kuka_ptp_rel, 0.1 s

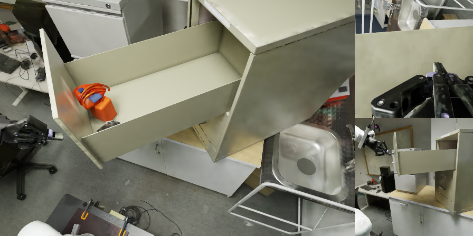R joints -6 -53 16 -113 -34 91 -38, 289 -41 609, 48 -67 -57, -34 47 -82, 0. Camera 168 -448 1099, 51 22 -83, 39 -92 -1

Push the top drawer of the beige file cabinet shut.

PTP_REL {A1 -0.01, A2 0.12, A3 -0.14, A4 -0.01, A5 -0.05, A6 0.20, A7 -0.04}
GRIP(0.0)
